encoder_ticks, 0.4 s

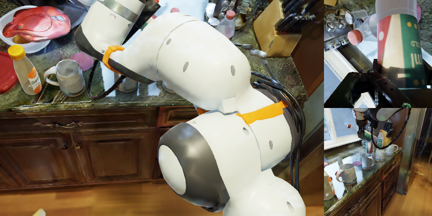R joints 17 19 16 -89 -53 117 15, 703 245 453, 54 -41 -74, -40 64 -65, 62. Camera -27 197 1091, 54 -4 -84, 7 -99 9
2240,2269,2228,1037,1448,3382,2221,62

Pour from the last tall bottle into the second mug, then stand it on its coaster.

2241,2287,2208,1028,1418,3526,2488,22
